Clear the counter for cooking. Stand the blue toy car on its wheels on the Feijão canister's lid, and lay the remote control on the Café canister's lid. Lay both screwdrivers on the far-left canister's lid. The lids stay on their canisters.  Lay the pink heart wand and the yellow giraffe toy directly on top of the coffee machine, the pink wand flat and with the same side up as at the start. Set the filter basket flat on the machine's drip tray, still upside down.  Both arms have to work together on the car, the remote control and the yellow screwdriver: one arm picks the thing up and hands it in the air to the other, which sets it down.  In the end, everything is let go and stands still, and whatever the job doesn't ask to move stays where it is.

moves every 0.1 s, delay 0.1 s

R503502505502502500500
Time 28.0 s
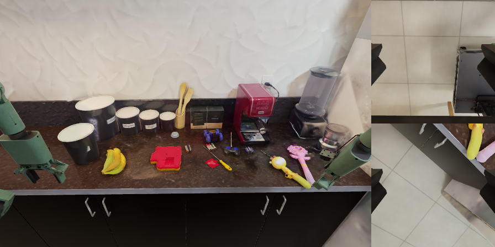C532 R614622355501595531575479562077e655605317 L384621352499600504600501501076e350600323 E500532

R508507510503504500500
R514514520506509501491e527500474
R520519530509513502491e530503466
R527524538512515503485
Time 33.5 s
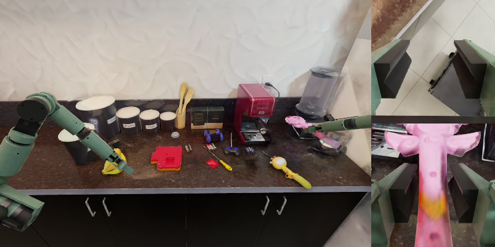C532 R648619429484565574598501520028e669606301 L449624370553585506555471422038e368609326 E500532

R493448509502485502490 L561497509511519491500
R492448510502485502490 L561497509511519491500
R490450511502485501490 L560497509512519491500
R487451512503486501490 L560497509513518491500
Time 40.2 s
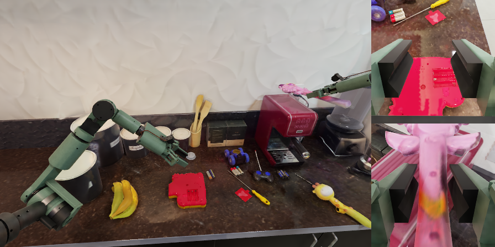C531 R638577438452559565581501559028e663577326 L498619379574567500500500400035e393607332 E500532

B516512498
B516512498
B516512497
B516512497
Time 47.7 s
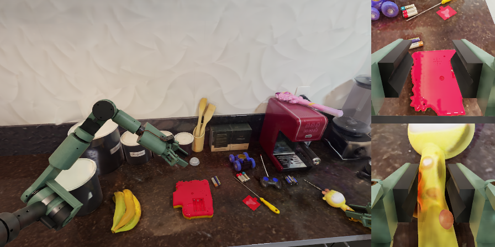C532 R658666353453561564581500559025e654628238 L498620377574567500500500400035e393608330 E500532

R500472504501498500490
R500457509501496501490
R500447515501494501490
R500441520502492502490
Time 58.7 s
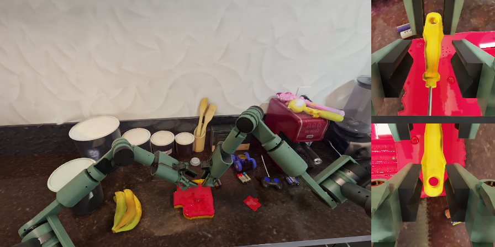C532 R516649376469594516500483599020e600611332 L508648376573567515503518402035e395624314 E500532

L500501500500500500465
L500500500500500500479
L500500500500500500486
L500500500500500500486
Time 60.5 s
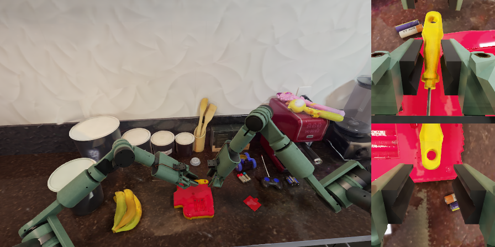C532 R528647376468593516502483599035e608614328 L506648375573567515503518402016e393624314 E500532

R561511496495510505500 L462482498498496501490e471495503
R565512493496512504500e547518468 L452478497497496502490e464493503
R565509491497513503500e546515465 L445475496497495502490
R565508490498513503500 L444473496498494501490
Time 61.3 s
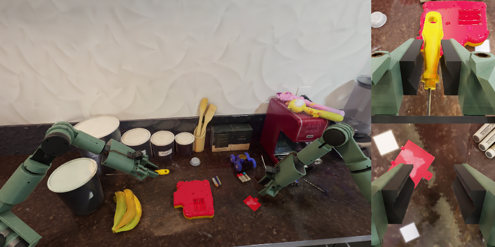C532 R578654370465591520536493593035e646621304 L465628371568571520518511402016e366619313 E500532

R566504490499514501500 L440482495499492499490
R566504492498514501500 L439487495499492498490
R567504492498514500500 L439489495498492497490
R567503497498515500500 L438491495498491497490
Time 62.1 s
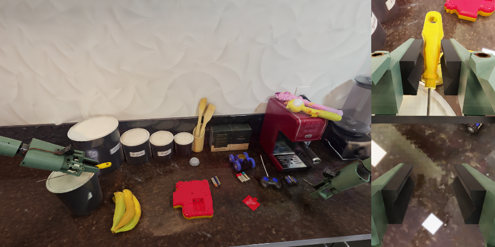C532 R636657371474592528575501566035e671612281 L409616366567566535544503410016e334616288 E500532

R539498533497511498500 L453494495499492497490
R524498525498508499500 L468496496499495498490
R514498516499505499500 L481499497499497499490
R507499507 L492499499
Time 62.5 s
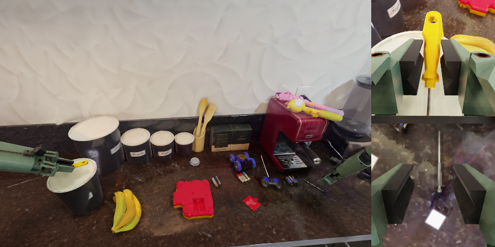C532 R646656382479593529582501557035e671609288 L395614364566564540551501414016e327615278 E500532

R503499501
R502500499
R502501499
hold
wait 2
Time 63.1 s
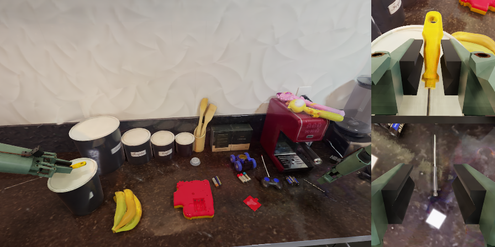C532 R647656383480594529583501556035e671608289 L394614363565564540551501414016e327615277 E500532

hold
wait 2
R501504499 L500500503
R501508499 L501500507
R502518499500498500500 L503507509
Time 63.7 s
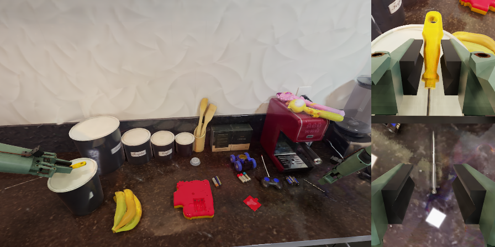C532 R648657383480594528583501556035e671609288 L394614365566564540552500414016e328615278 E500532

R503526499 L505514511
R501526499 L505518507
R500523499 L504519503
R500515500 L502513501
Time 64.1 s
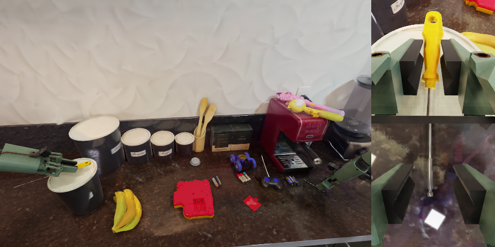C532 R649666383479594529582501557035e669612286 L395620368566564540552501414016e330617278 E500532

R499509500 L501508500
R499504500500500500465 L500504500500500499518
R500501500500500500465 L500501500500500499518
R500500500500500500478 L500500500500500500515
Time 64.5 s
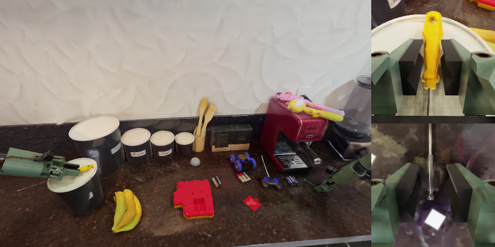C532 R649669383480594529582500557005e669613285 L396623368566564540551501414027e331619277 E500532

R500500500500500500496 L500500500500500500505
R500500500500500500495
R499500500500500500495
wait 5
R503495497 L498496499
R505490494 L497493498
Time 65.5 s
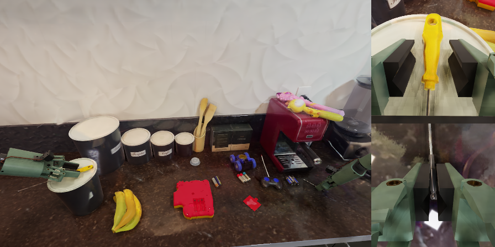C532 R649669383480594529582500557005e669612285 L396623368566564540551500414031e330618277 E500532

R498478491501498500495 L494485496
R490466490503496500495 L490477494
R479468484505492500495 L506479496500502501500
R470475477507489500495 L523483498500504501500
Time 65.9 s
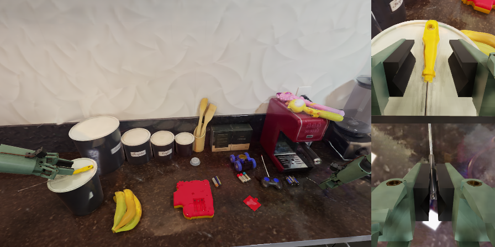C532 R646659379478593530579498561005e671611282 L394617366566564539551500414031e329616278 E500532

R463483477507488500495 L537494502501506500500
R460488479507487499495 L546505505501506500500
R456491486507487499495 L548508505500506500500
R454494492507488499495 L547508506501506500500
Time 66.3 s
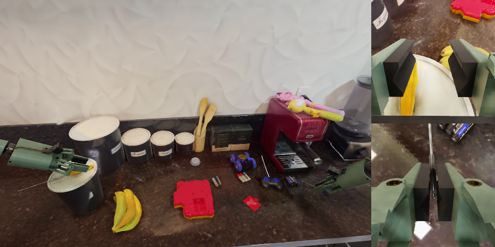C532 R630652369473590536566490574005e672613275 L410615367569564534544500410031e333616287 E500532

R453495497506489498495 L548509506501505499496
R452496500505489498495 L548510505500505499500
R452496504505489499495 L548510505499505500500
R452497505505489499495 L548510505500505500500
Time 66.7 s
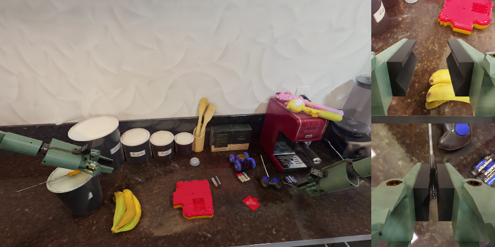C532 R607650368468587538551482584005e666618279 L433621370572564528536500407027e346620297 E500532

R452497506506489498495 L548510505500505500500
R452497507506490498495 L547511505500505500500
R451497507505490498495 L547510505500504500500
R451497507505490498495 L548510504500504500500
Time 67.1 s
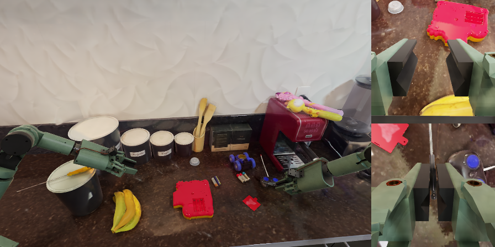C532 R589649370465585540538474589005e658622287 L451625372573564523530500405027e357622304 E500532

R452497508505490498495 L548510504500504500500
R452497508505490498495 L548510504500504500500
R451497508506490498495 L546510504500504501500
R451497507506491498495 L544510504
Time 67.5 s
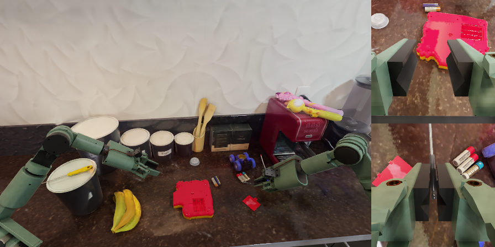C532 R567649372461583540523466591005e646625298 L471630375574564519525500403027e371623311 E500532

R452496507505491498495 L537507503500502500500e530501507
R452496507505491498495 L530505502
R452496507506491498495 L520503501500502500500
R451497507506491497495 L512502501
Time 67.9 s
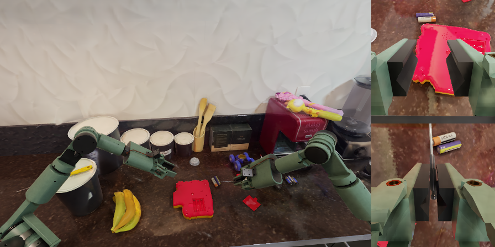C532 R547648375458581541509458591005e633627307 L486634376574565516522500402027e382623314 E500532

R451496507506492497495 L505501501
R451496506506491498495
R451496506506491498495
R452496506505492497495
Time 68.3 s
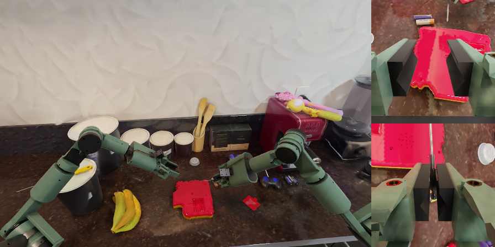C532 R523647377456579543493449586005e617626315 L488634376575565516521500402027e384623315 E500532

R454496505505493497495
R456495505506493498495
R470497504504495498495
R482498502502497499495
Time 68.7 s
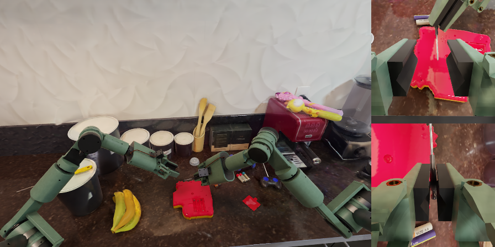C532 R507646379454577544484444581005e606624319 L488634376575565516521500402027e384623315 E500532

R491498501
hold
hold
hold
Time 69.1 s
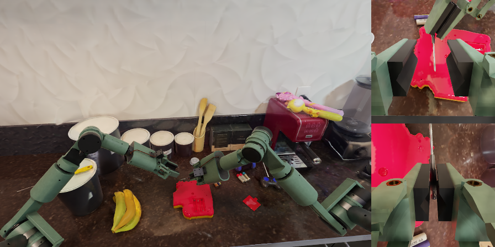C532 R504646379454577544482443580005e603623320 L488634376575565516521500402027e384623315 E500532

L503504500500499500500
L505507500
L510515500500498500500
L513523501500496500500
L513523501
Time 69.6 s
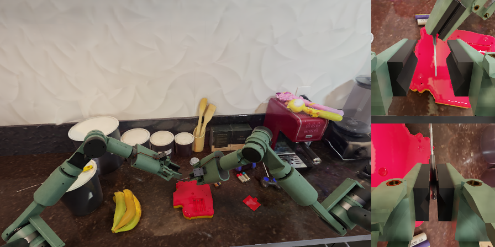C532 R504646379454577544482443580005e603623320 L492640377574564519524500403027e386625312 E500532

L511520502
L507513501
L504507500
L502503500500500500474
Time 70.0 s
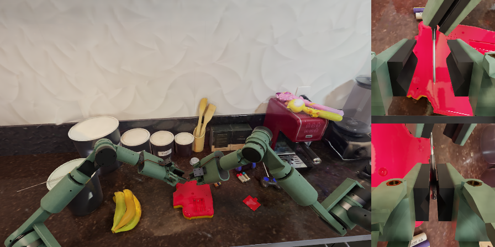C532 R504646379454577544482443580005e603623320 L495645378574565519525500403027e388627310 E500532

L500501500500500500474
L500500500500500500486
hold
hold
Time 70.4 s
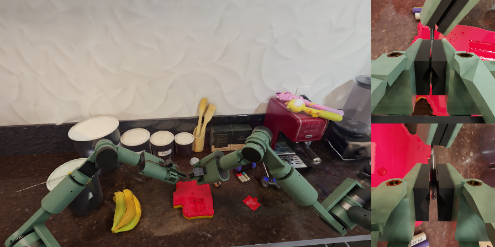C532 R504645380454577544482443580005e603623320 L495646378574564519525500403001e389628310 E500532

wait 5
R500500500500500500527
R500500500500500500527
R500499500500500500522
R501499500500500500506
R504499500
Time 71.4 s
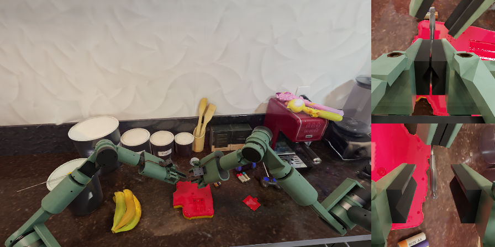C532 R504645380454577544482443580031e603623320 L495646378574564519525500403001e389628310 E500532

R506498500
R514497500 L494497500
R521495501 L488495500
R530498503498502498506 L474490500500499501500
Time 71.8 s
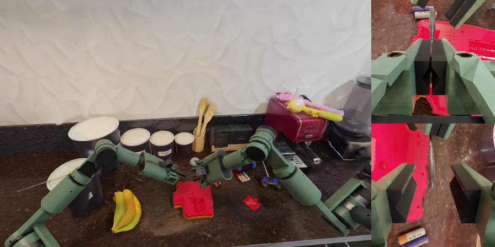C532 R509644380454577544482443580031e607622321 L494646377574565519525500403001e386627310 E500532

R537501503496503497506 L461485500
R541506505493504496513 L450481501499498501500
R543511507491505494511 L444478500499497501500
R543512507490506494516 L442477500499497501500
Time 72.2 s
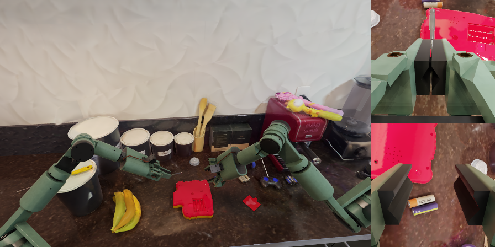C532 R523646381460583540483451585041e614621321 L477639377573566520527500404001e376625309 E500532

R543511507490507495511 L442478499499497501500
R544510507490507494516 L442478499500497502500
R544509506490507494512 L442478499500496502500
R543508505491507494516 L442478499500496501500
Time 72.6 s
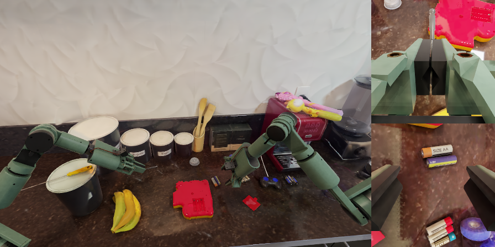C532 R544652384473592528489468594061e620616325 L448628376570568523532499405001e358620307 E500532

R544507505491507494511 L441478499500496502500
R544507506490508494511 L441479499500496502500
R544507506490509494506 L441479499500495502500
R543506505491508494500 L440483498499495502500
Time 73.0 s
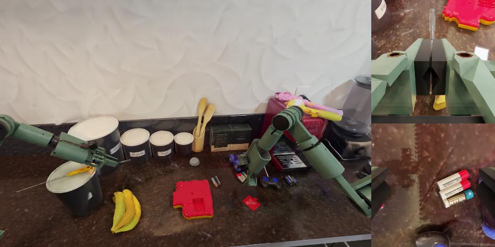C532 R561655387484597518497481598072e624612327 L426619375567569527537500407001e344615303 E500532

R544506504491508494500 L439485499499495502500
R542505504491509494500 L438490500500494502500
R539505504492509495500 L438495500500494502500
R531504503494506496500e501496502 L446498500499494502500
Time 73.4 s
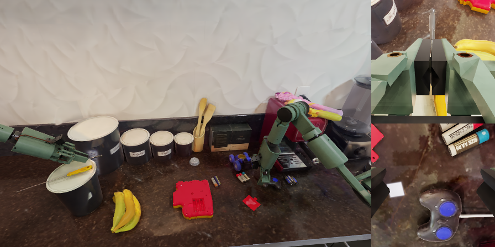C532 R579658389493600506509495599073e628607330 L400614374563571532544501410001e331608296 E500532

R525503502496505496500e499498502 L453499500499495502500
R516502502497504498500 L468500500499497501500
R510501501498502499500 L481500500499498501500
R505500500 L492500500
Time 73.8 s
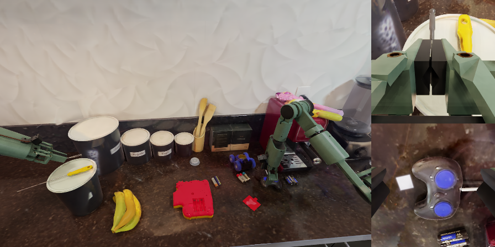C532 R588659390498600500515500599073e628606331 L382613374559573535550501413001e324605290 E500532

L498500500
hold
hold
R501506502500501500500 L500504499
R502513503 L501509499
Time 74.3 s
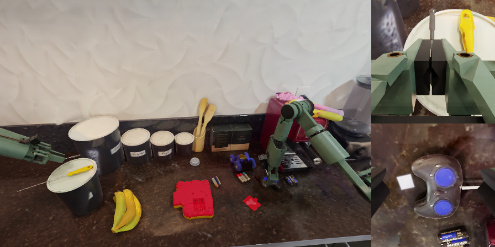C532 R589660390499600500516500599073e628606331 L381614374559573535550501414001e324605289 E500532

R502524503500502500500 L502517499
R502532502 L502524498500499499500
R501524500 L501519498
R500514499 L500512499
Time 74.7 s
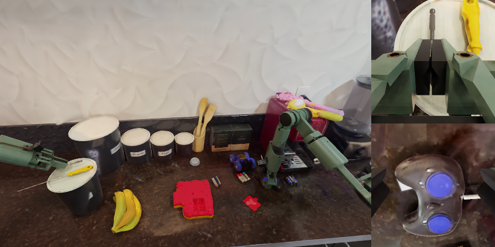C532 R591670391499600500518500598073e629608329 L381621373559573535551500414001e325608286 E500532

R500506500500500500460 L500505500500500500520
R499500501500500500460 L500501500500500500520
R500500500500500500460 L500500500500500500516
R500500500500500500460
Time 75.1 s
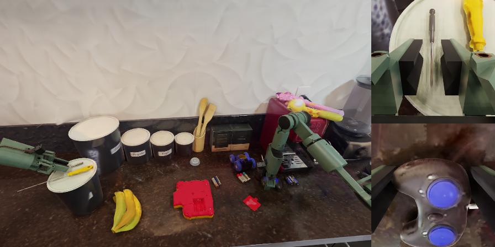C532 R590672391499600500518500598061e628610328 L382623373559573535551500414018e326610284 E500532

R500500500500500500460
R500500500500500500460
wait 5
R500495500 L498494499
R500490500 L496488498
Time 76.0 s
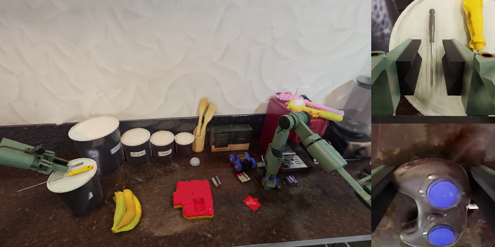C532 R590672391499600500518500598061e628609328 L381623373559573535551500414019e325608285 E500532

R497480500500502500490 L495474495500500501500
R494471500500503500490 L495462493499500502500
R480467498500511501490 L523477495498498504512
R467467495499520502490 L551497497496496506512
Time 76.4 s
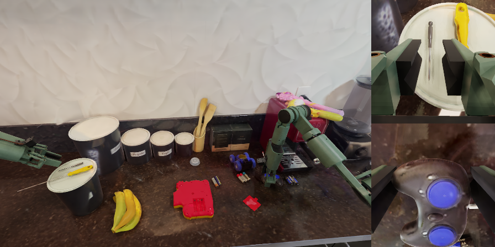C532 R587661390500600499528501596061e624607331 L383612371555576535554499416022e324604291 E500532

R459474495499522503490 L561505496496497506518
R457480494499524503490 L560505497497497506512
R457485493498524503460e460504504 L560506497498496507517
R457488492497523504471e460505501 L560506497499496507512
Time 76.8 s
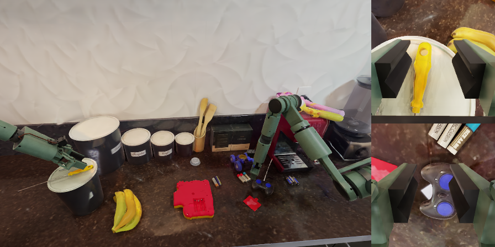C532 R571653388495600498558505582019e614606334 L406615369547582533559498419040e332602303 E500532

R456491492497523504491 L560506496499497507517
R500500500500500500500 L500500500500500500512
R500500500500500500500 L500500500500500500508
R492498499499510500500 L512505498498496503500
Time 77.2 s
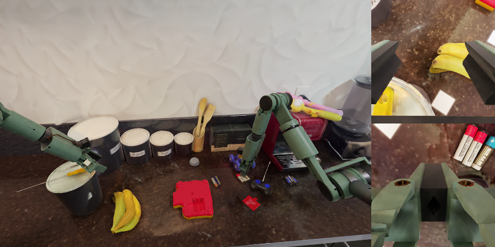C532 R561650386492600497572508569000e604607334 L420617369541585533562500421056e341602313 E500532

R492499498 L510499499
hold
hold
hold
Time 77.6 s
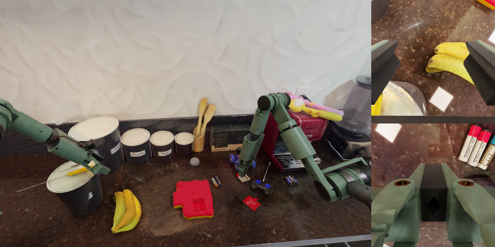C532 R559650385491600497575509566000e602607334 L423618368540586532562500422057e344601316 E500532

R504501501500498500514
R509504501501497499514
R511505501501497499531
R511505501500496499521
R511505501500496499530
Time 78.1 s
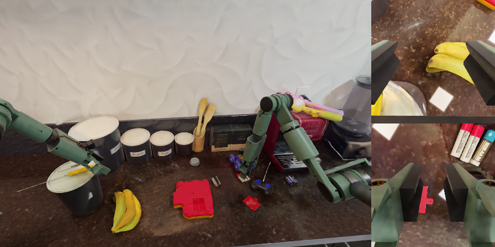C532 R563651386492600497572507569024e605607334 L423618368540586532562500422057e344601316 E500532

R511505501501496499520
R512506501501496498530
R513506501501496498520e504504496
R519509501501493498522e509506494
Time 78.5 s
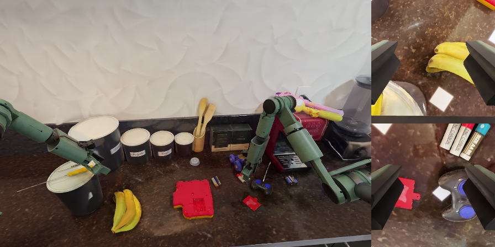C532 R568654386495600498567505574058e609608333 L423618368540586532562500422057e344601316 E500532

R526513502501491497512
R523511502501492497507
R517508501501494498500
R508504500
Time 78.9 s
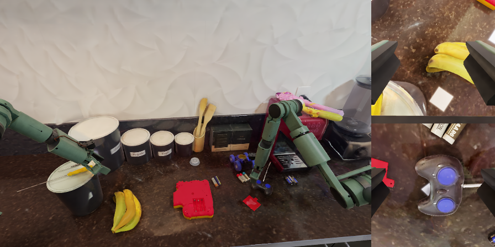C532 R578658387499600500557501582074e614610331 L423618368540586532562500422057e344601316 E500532

R502501500
hold
hold
R499507501500501500500
R499514502
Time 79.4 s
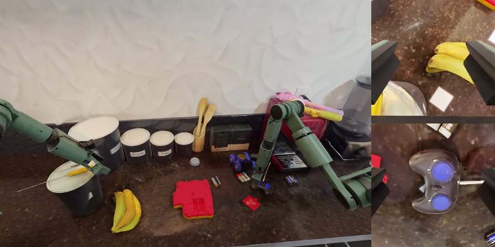C532 R578659388499600500557500582074e615611330 L423618368540586532562500422057e344601316 E500532

R499525501499501500500
R499533501
R499526500
R500515500
